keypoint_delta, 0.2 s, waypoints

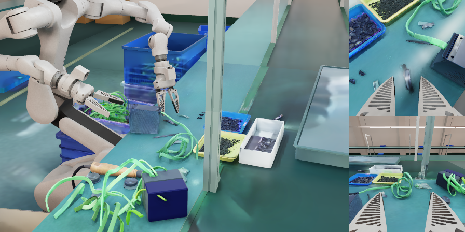R -236 624 1585, 89 37 -27, -29 0 -96, 119. L -21 764 1897, 17 94 -30, -89 1 -46, 64. Camera 820, 0 38 92, 100 0 0

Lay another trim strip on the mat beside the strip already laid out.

L498501499504499500494501499
